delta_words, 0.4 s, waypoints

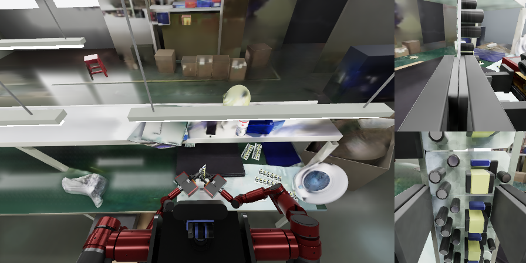R 25 1083 570, -71 0 71, 71 0 71, 41. L -17 1040 559, 76 -1 65, 65 1 -76, 0. Camera 1258, -2 73 68, 100 2 0

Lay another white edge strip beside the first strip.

R right 0 tipaway 0 close 41 L left 4 away 3 tipaway 1 cw 16 tipleft 1 close 1
